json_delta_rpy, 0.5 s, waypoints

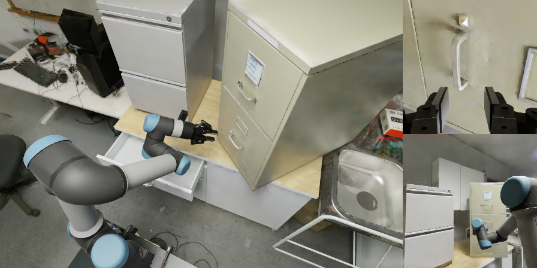R 572 -153 286, 45 -78 -43, 36 -29 89, 31. Camera 24 -355 1105, 53 25 -81, 42 -91 -1

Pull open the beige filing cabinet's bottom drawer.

{"arm": {"position": {"x": 39.8, "y": -78.2, "z": -58.5}, "rotation": {"roll": 0.0, "pitch": -0.1, "yaw": 0.1}}}
